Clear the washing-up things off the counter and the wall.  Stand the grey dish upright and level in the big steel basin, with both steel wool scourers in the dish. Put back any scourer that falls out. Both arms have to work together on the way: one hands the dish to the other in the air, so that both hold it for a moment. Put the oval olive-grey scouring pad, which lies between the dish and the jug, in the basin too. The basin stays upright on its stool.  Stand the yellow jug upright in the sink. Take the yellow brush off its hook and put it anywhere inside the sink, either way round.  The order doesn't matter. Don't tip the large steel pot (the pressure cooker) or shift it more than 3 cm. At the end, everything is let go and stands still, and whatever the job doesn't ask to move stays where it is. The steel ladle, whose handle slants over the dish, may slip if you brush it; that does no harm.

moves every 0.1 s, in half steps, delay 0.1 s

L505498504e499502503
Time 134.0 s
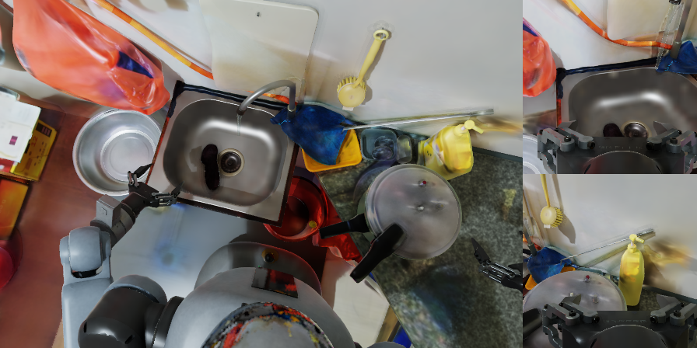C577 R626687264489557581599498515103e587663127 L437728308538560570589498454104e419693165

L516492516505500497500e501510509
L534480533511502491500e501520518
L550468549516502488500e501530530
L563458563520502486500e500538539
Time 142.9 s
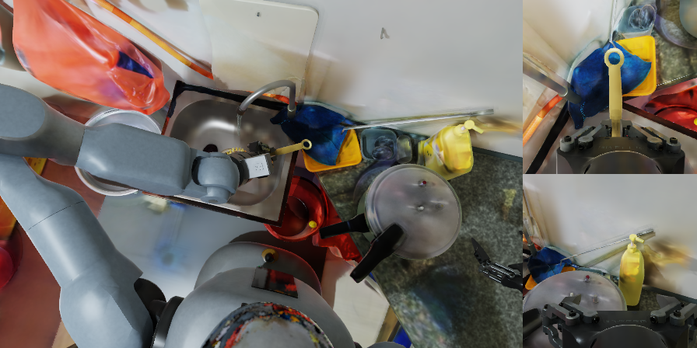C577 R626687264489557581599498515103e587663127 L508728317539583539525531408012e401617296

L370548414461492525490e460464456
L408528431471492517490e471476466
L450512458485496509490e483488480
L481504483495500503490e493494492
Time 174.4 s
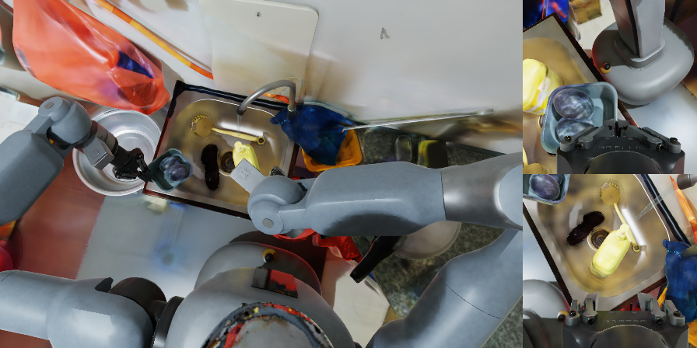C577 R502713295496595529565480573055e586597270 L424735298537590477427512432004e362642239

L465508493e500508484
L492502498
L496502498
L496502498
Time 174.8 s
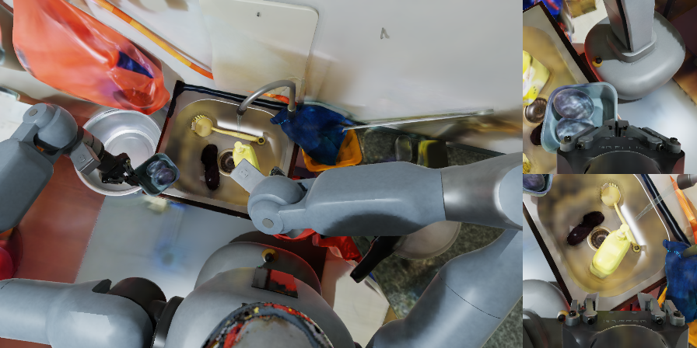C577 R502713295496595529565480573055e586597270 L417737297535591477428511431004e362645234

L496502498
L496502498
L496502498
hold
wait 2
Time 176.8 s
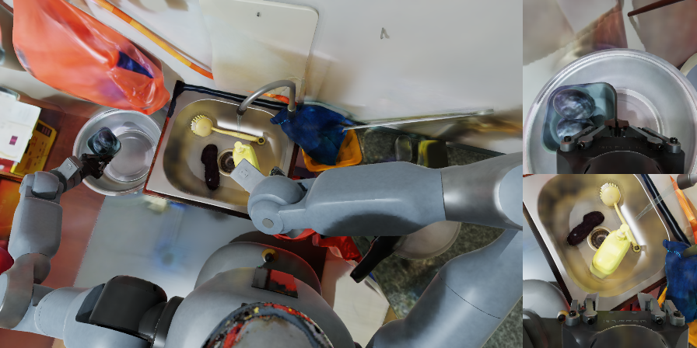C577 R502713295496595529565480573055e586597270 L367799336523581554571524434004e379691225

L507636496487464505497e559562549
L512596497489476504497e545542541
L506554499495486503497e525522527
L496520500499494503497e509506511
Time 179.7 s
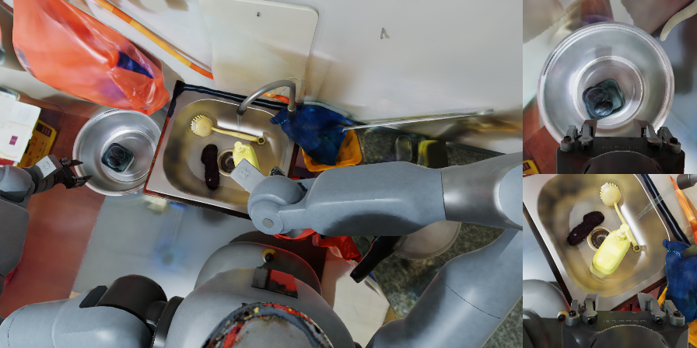C577 R502713295496595529565480573055e586597270 L356773320512593535559522422056e367666213

L502500496
L502502496
hold
hold
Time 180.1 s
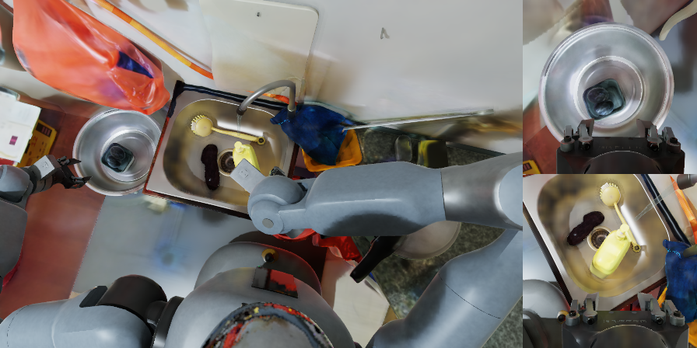C577 R502713295496595529565480573055e587597270 L356773320512593535558522422061e366666213

R510504513500504500500e505500497
R536512546498518504500e525504487
R579524590496536509500e552510474
R628536626498550513500e574516461
R681548637499560514500e586520449
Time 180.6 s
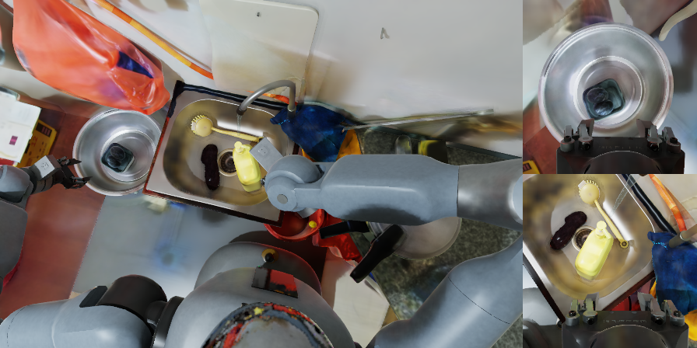C577 R513717307496596528577485562055e594598266 L356773319512593535558522422061e366666213

R731560628499564514500e591524437
R773570604500564512500e589530431
R790576563500562507500e581532429
R784576520499556503500e569532431
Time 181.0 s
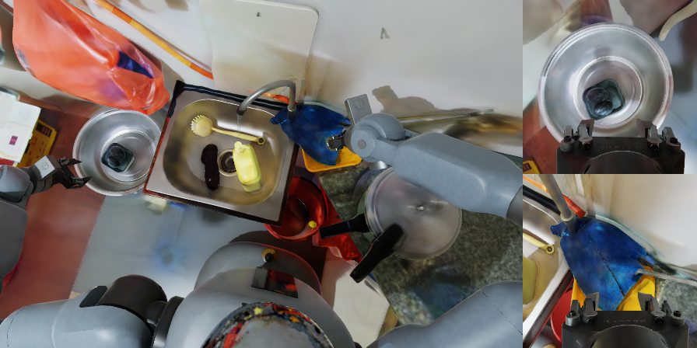C577 R562730330498596528597495523055e612604253 L356773319512593535558522422061e366666213

R753568488500544500500e556530437
R696554470500532500500e541524448
R619532474500520500500e523514468
R548510490500508500500e507504489
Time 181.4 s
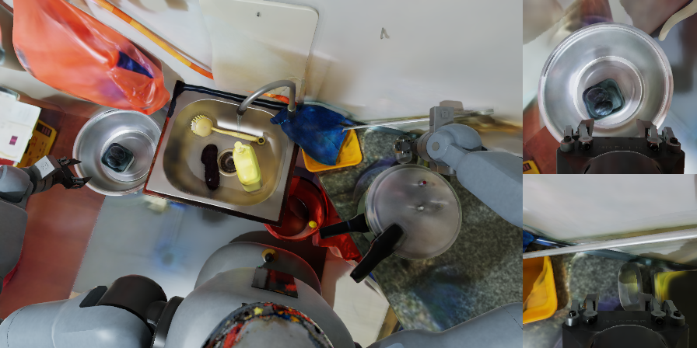C577 R608743327505596527600496495055e622609242 L356773319512593535558522422061e366666213

R509500504
R501496506
R500498504
R499498503
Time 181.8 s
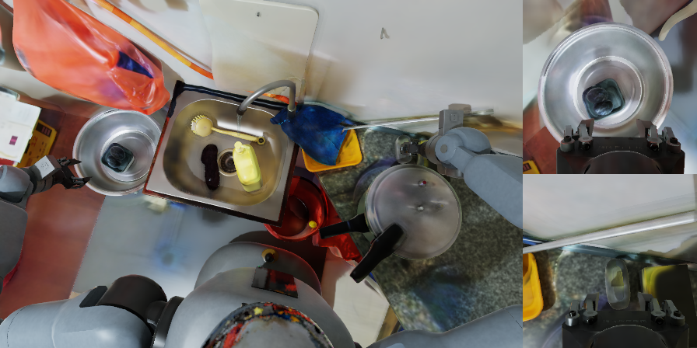C577 R611744327505596527600497492055e623610241 L357773319512593535558522422061e366666213

R500498504
R499498503
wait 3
R504528511500496500500e497516518
R508584525501488502500e491552547
R511602519499486503500e489564553
R513560502e495536526
R509512504
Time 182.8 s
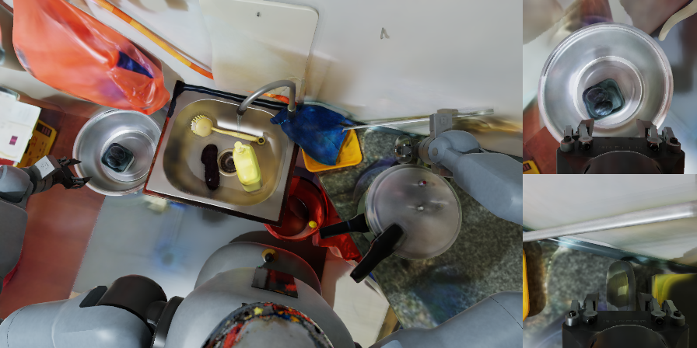C577 R612758330502596527600498500055e622617247 L357773319512593535558522422061e366666213

R502500503
hold
hold
hold
R500500500500500500466
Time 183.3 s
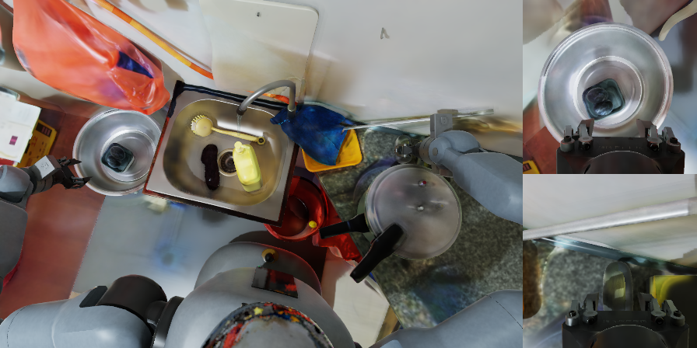C577 R612758331502596528600498500055e622618248 L357773319512593535558522422061e366666213

R500500500500500500466
R500500500500500500476
R500500500500500500490
R500500500500500500489
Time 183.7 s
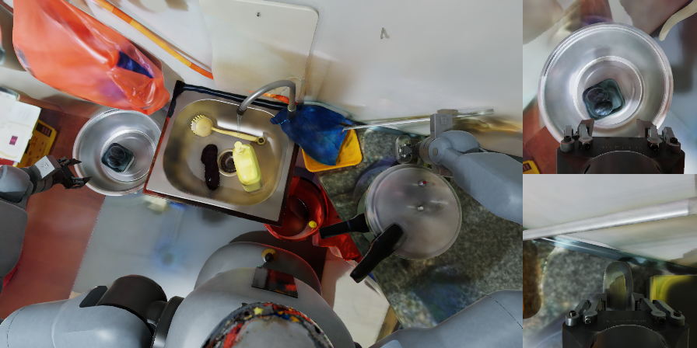C577 R612758331502596528600498500032e621618248 L357773319512593535558522422061e366666213

R500500500500500500489
R492490498497500499490
R485480495496498498490
R477470497494494494490
R476470495490492492490e469458526
R473466493489494493490e458450532
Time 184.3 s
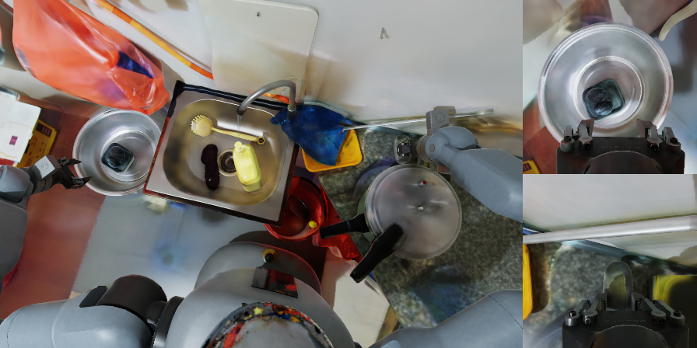C577 R609755330504597524600495503032e620615249 L357773319512593535558522422061e366666213

R476464486489494490490
R474458480491498489490
R467456475491502489490e457442514
R464446470498508489490e453432507
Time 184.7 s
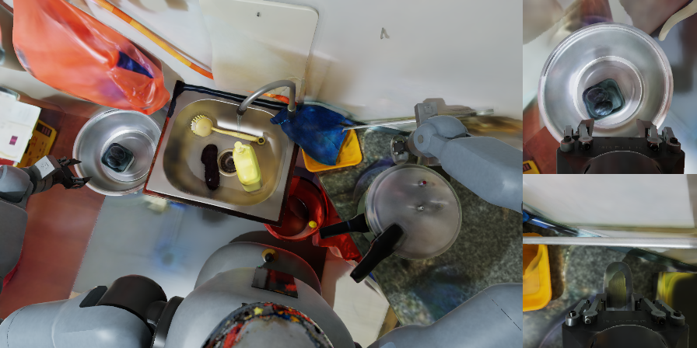C577 R604747327511598517599488505032e613605253 L357773319512593535558522422061e366666213

R465438468503514489490
R479466473500510496490
R489490490
R502500496
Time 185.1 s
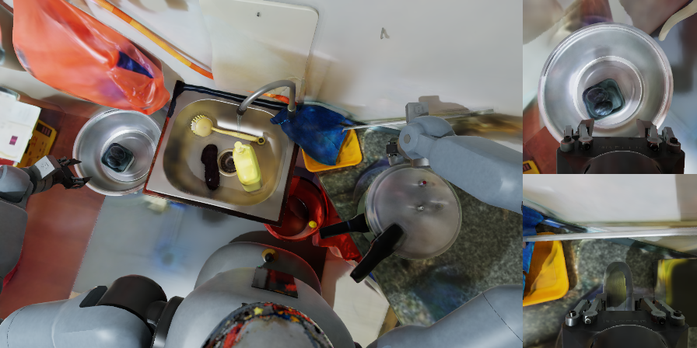C577 R598738322517597516599483499032e607596254 L357773319512593535558522422061e366666213

R502500496
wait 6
R451496511502486503490e487496510
R320488525504450511490e455486534
R160480506505406520490e412478564
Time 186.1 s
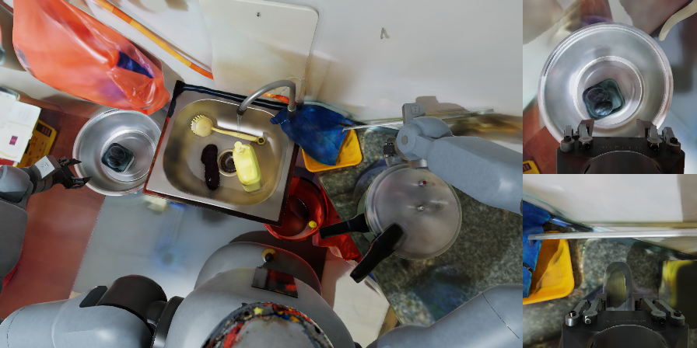C577 R590738323514597518599485507032e604595255 L357773319512593535558522422061e366666213

R254488485502434515490e438486544
R237494416495424519490e428490543
R169488345494392525490e397490554
R255492364492424518490e421492540
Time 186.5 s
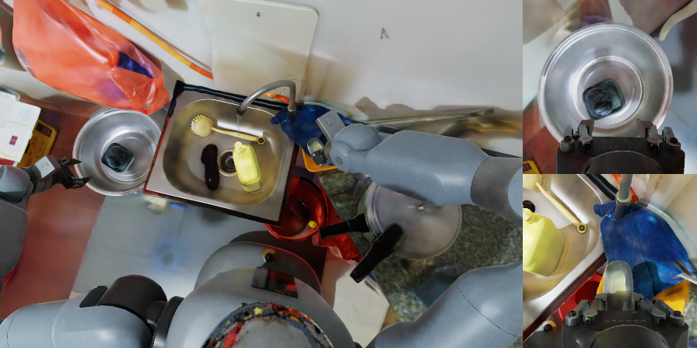C577 R529734315487597521578497563032e590592264 L357773319512593535558522422061e366666213

R347498356490442511490e441500526
R375492374494446510490e448500522
R419496411492468507490e466500513
R489502481498494501490
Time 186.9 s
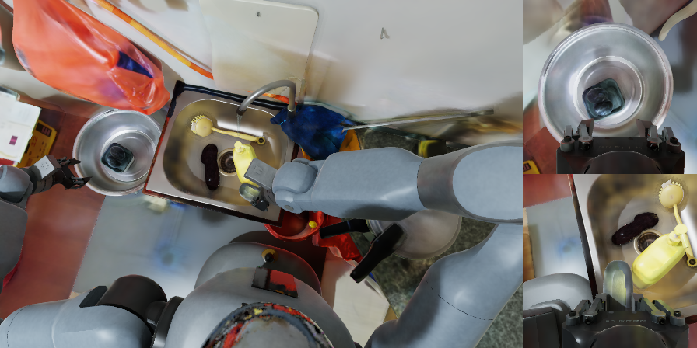C577 R495732288472596506544507590032e576591271 L357773319512593535558522422061e366666213

hold
R496502498
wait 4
L506484510500504500500e495488508
L532440539502512499500e485462523
L582388579505526497500e476430546
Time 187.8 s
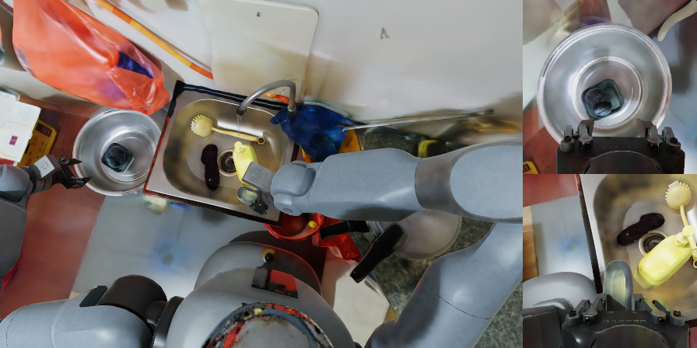C577 R494732286472596506543507590032e575591271 L358771320514593535557521421061e366663215

L652356600506542494500e475410575
L734358582500558488500e483402601
L814380535491570480500e495412626
L704442500490544487500e503454580
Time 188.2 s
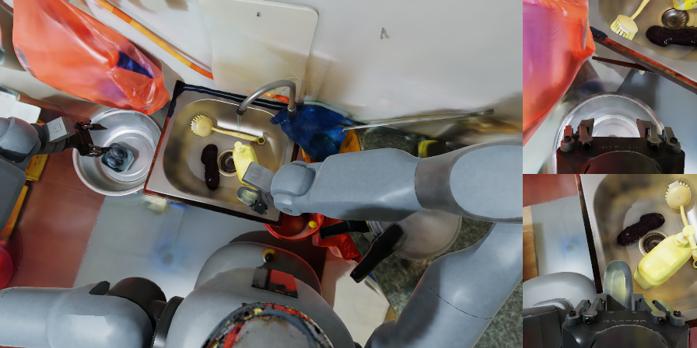C577 R494732286472596506543507590032e575591271 L396742338531591529530519407061e362647230

L721458453485548486500e513468585
L797452389471564475500e526470619
L728456418484552481500e522484589
L679472382481544483500e525500574
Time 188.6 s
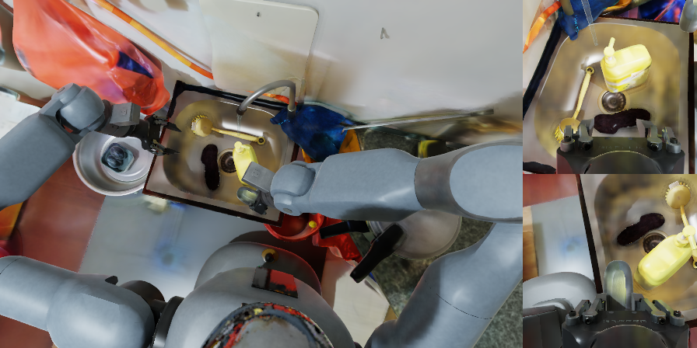C577 R494732286472596506543507590032e575591271 L448730326550586501493506400061e365639252

L705460337470552476500e537510590
L701448321471556475500e541518592
L605468382482532485500e524516549
L537488453492512495500e510508517
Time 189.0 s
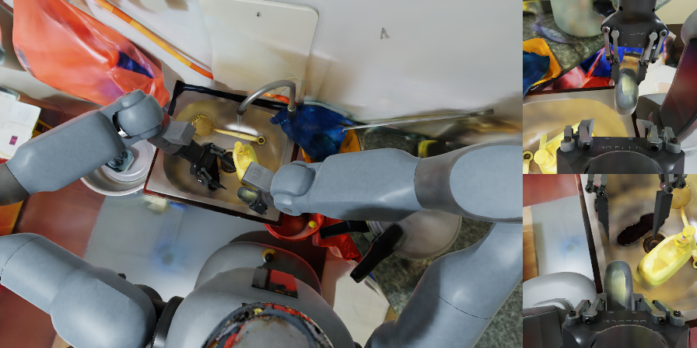C577 R494732286472596506542507590032e575591271 L484722297558576469462492408061e371640267

L508498490
hold
hold
hold
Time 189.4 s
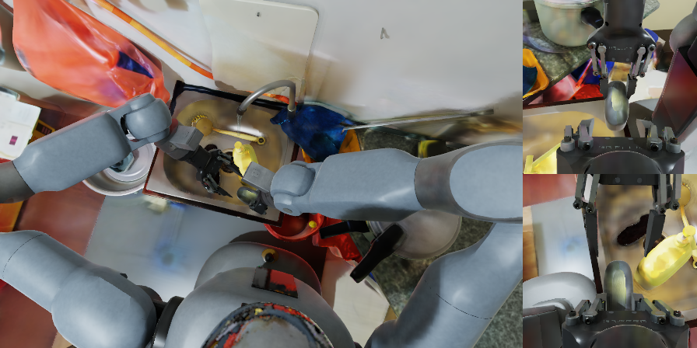C577 R494732286472596506542507590032e575591271 L486721294557574466459491409061e372641269

L511514491
L520524486
L518526483
L513522487
L511518491
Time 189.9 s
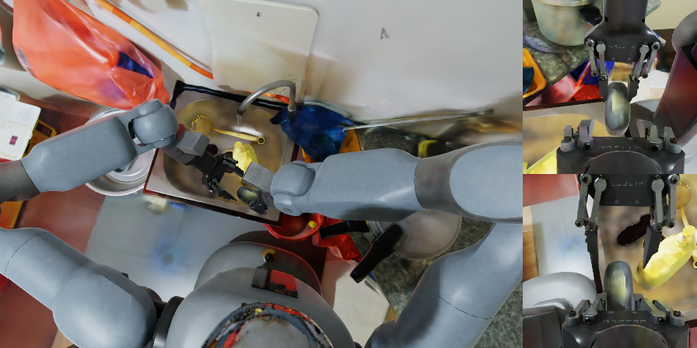C577 R494732286472596506542507590032e575591271 L489725292558574466459491409061e373642271

L509514492
L507512491
L507512491
L508512493
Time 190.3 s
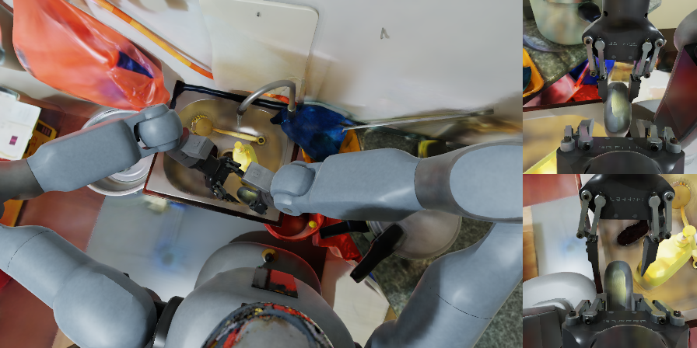C577 R494732286472596506542507590032e575591271 L491728291558574466459491409061e374643272

L508510493
L506510494
L504506495500500500463
L501504497500500500463
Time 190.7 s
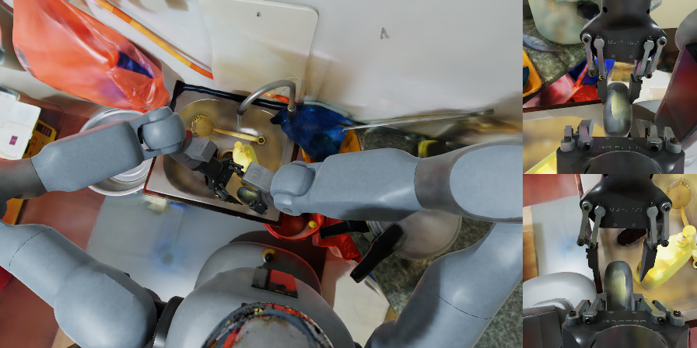C577 R494732286472596506542507590032e575591271 L492729290558574466459491409056e375643273

L499502498500500500474
L499502498500500500491
L500502500500500500494
L500502500500500500494
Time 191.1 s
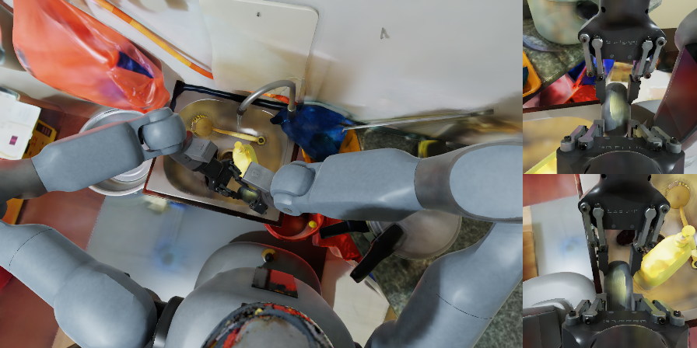C577 R494732287472596506543507590032e575591271 L493730289558574466458491410031e375643273

L500502500500500500494
L500502500500500500504
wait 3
R500498500500500500524
R500498500500500500524
R501496502500500500517e532522502
R504494502500500500505e538526501
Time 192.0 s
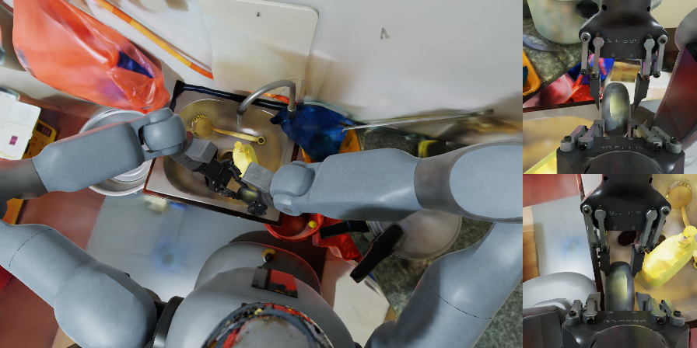C577 R494732286472596505542507590052e576591271 L492730289557574466458491410031e375643273

R504488500
R507480500
R512456500
R512436500
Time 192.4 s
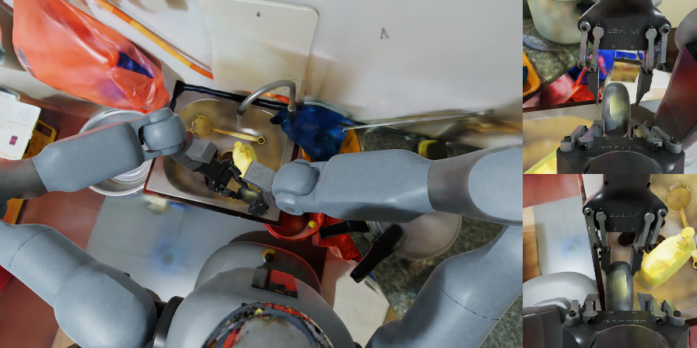C577 R495728286472596505542508590054e581592269 L492730289557574466458491410031e375643273

R506438503
R500450504
R499474503
R502492503e492486491
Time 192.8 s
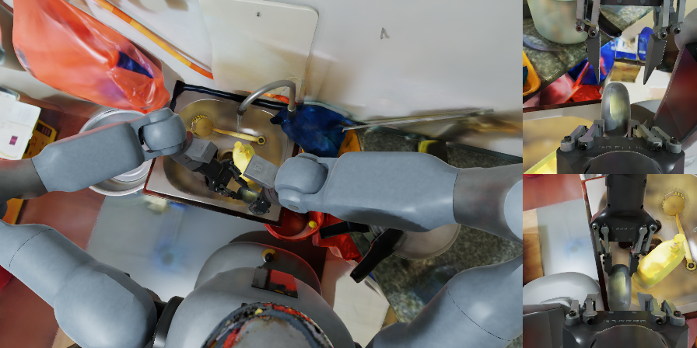C577 R495718286471596505542508590054e584585263 L492730289557574466458491410031e375643273

R504500500e492490495
R505500501
hold
hold
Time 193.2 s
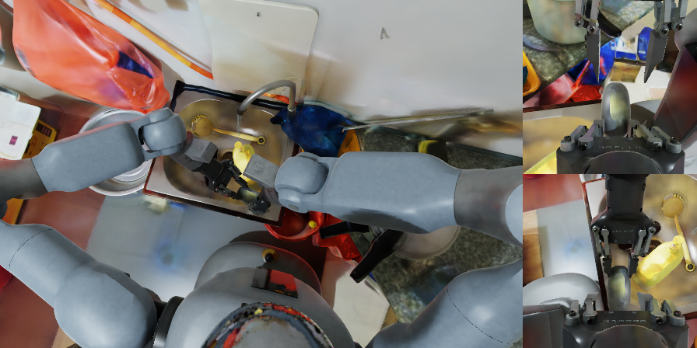C577 R495717286471596505542508590054e583584262 L492730289557574466458491410031e375643273

hold
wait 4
L485508525496486498500e490502483
L431532592493452492500e467504440
L331568670495412491500e443494387
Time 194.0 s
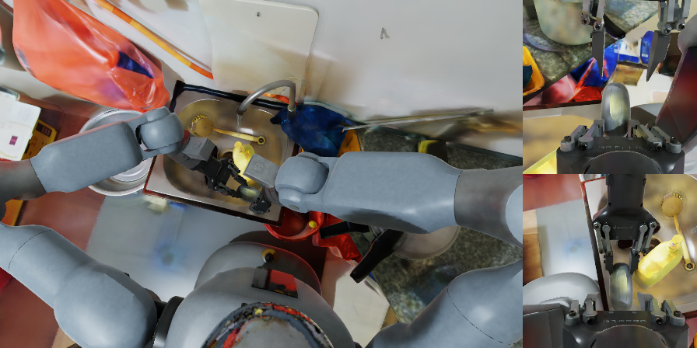C577 R496717286472596505542507590054e583584262 L490730294562572469466490407031e373643270

L207588704501386497500e441474356
L287560619502430503500e469478412
L241544588507434512500e480462419
L189514587517422513500e482448406
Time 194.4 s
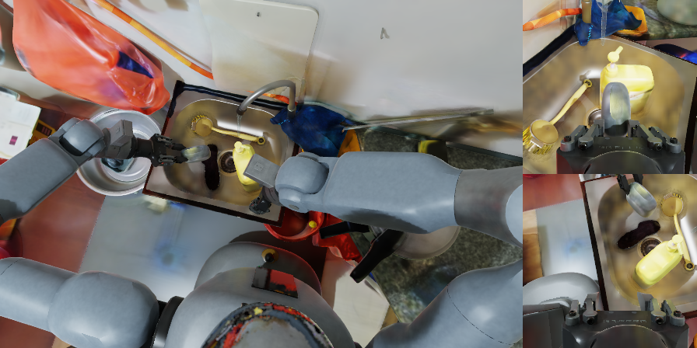C577 R496717286472596505542507590054e583584262 L446742326571570512526491404031e364639248

L241524546508444521500e489458430
L372504511504476511500e497478472
L457496509504490502500e499492491
L463502501502494503500
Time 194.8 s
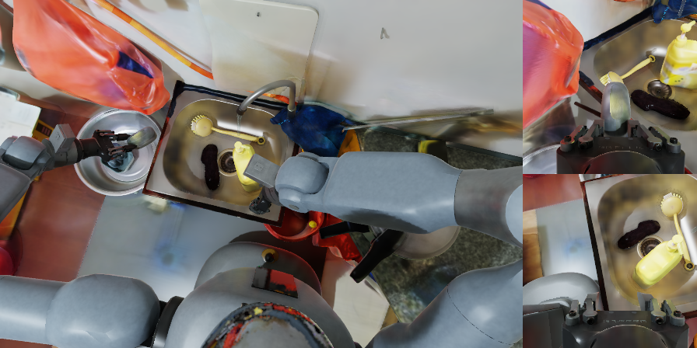C577 R496717286472596505542507590054e583584262 L405744335556573538556500417031e362633237

L496502498
hold
L498502497
L501502497
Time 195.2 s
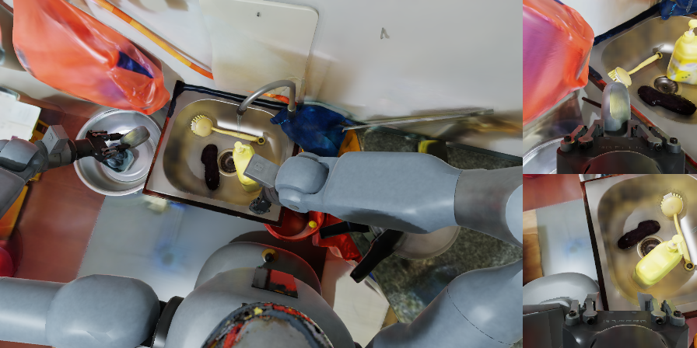C577 R496717286472596505542507590054e583584262 L402744335555573539557501418031e362633237

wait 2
L500510507499496498500e501504509
L495536531498490497500e503518536
L487578557499480494500e510542568
L478618573499468494500e518566589
L465658570496460498500e530592594
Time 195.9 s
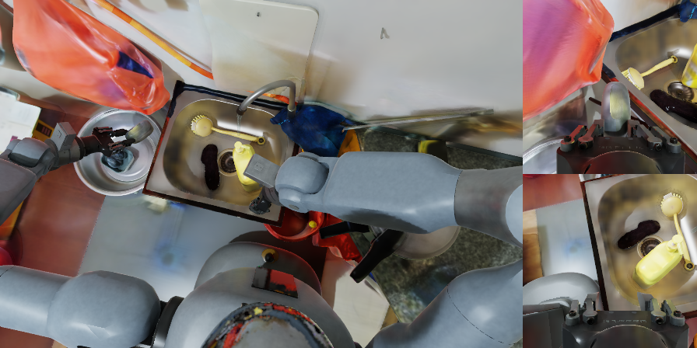C577 R496717286472596505542507590054e583584262 L402755344554571545566498425031e364640246

L456688552496454500500e542616587
L446704527497448502500e553634566
L438710493494448506500e561644541
L433698458493450509500e565638515
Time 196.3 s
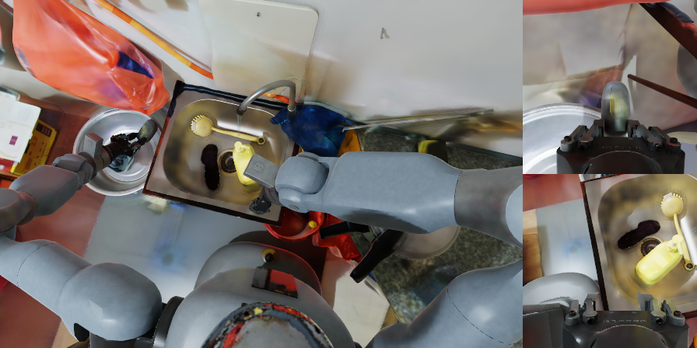C577 R496717286472596505542507590054e583584262 L395793354537571560588495453030e373663262

L433666442495454512500e560620495
L443626436495466512500e547590486
L460572456498480508500e530554487
L475526485500492504500e512520493
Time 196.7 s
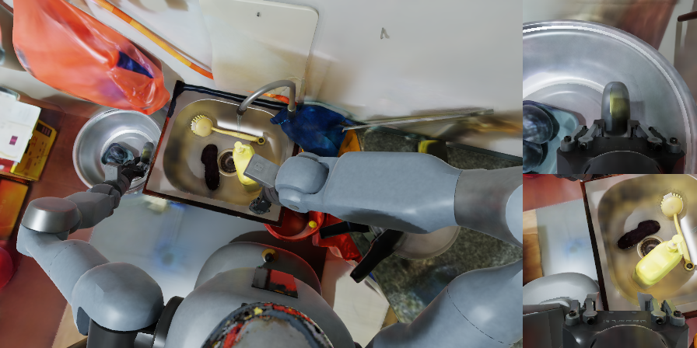C577 R496717286472596505542507590054e583584262 L385824343515575565598499480030e384685262

L486504499
L497498502
hold
hold
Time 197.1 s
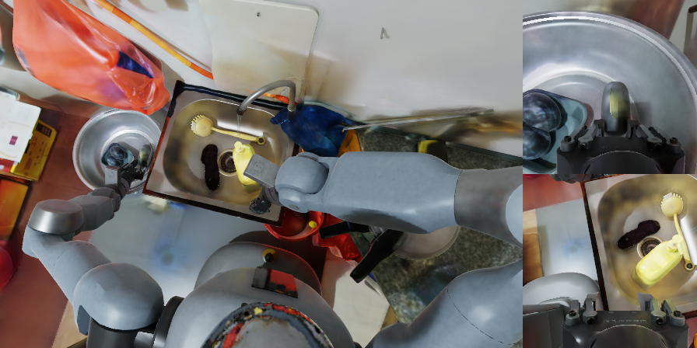C577 R496717286472596505542507590054e583584262 L383826342512575566598500482030e385687262

hold
hold
L500500500500500500514
L500500500500500500514
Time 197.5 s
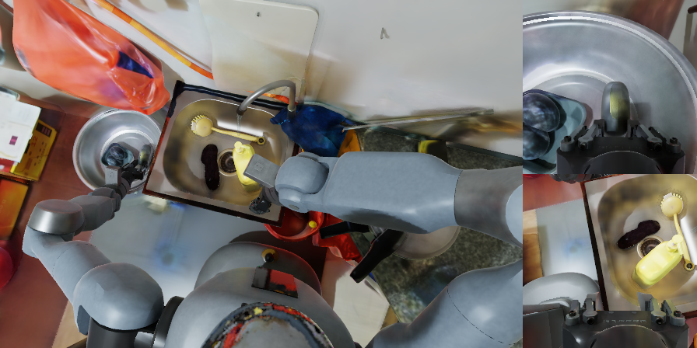C577 R496717286472596505542507590054e583584262 L383826342512575566598500482032e385687262

L499496498500500500510
L499496498
L497486490
L496478481
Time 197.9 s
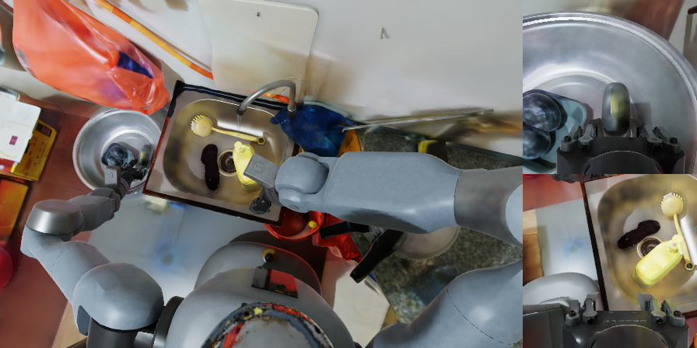C577 R496717286472596505542507590054e583584262 L383825341512574566598500482043e383685261

L490452471496504500500
L489430462492508502500
L483416475488512503500
L493420483480518502500
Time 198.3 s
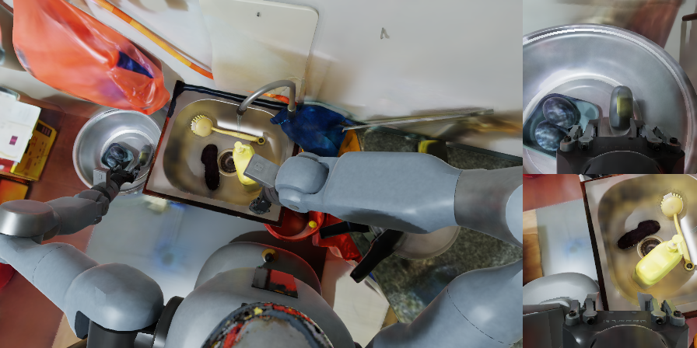C577 R496717286472596505542507590054e583584262 L378814336512577562598502478043e375672259

L491414501483520503500
L483412510483518503500
L487432513485514502500
L489442521492510502500
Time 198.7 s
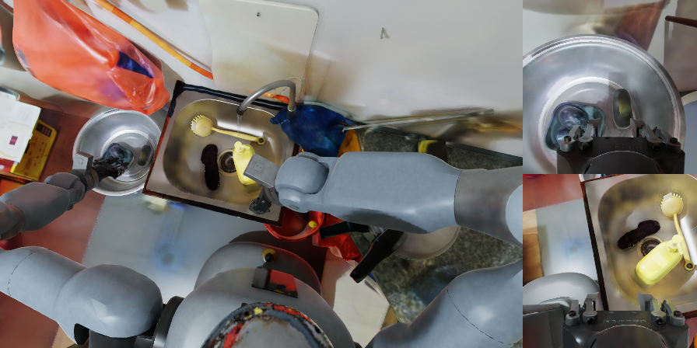C577 R496717286472596505542507590054e583584262 L374797335517586549594501465043e368655256

L499470510496506500500
L501490506
L503502498
hold
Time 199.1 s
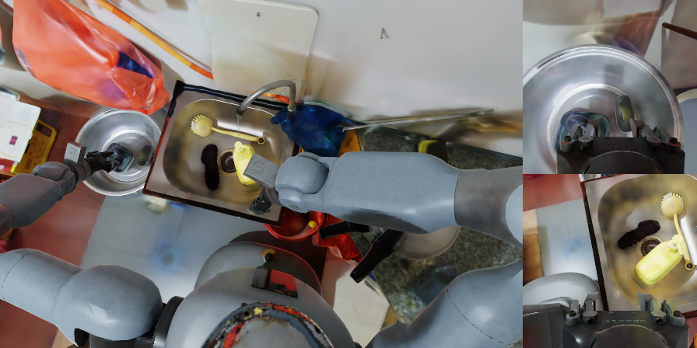C577 R496717286472596505542507590054e583584262 L373791337518587546593501462043e367650255

hold
hold
hold
hold
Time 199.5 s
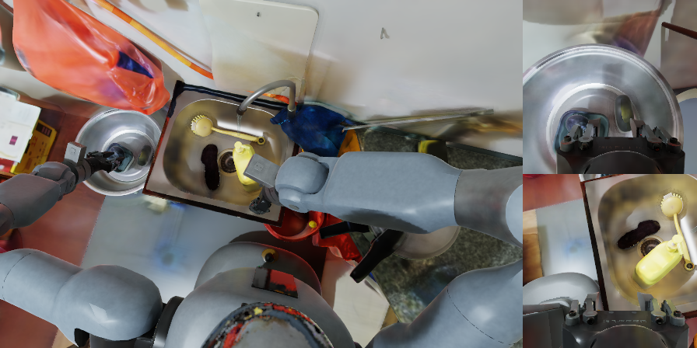C577 R496717286472596505542507590054e583584262 L373792337518587546592500462043e367650255

hold
hold
hold
hold
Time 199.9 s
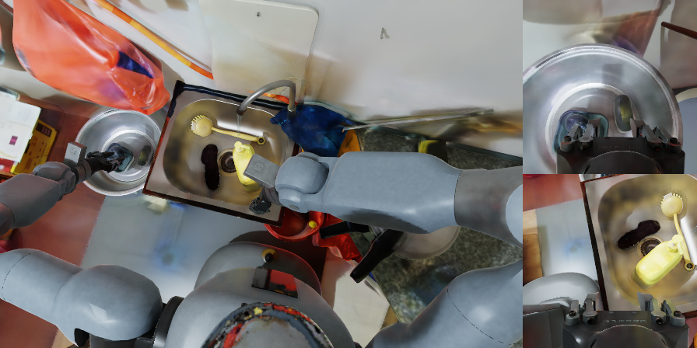C577 R496717286472596505542507590054e583584262 L373792337519587546592500462043e367650255

hold
hold
hold
hold
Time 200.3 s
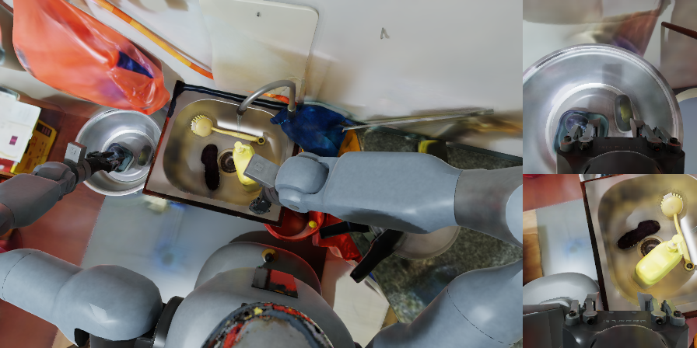C577 R496717286472596505542507590054e583584262 L373792337519587546592500462043e367650255

done
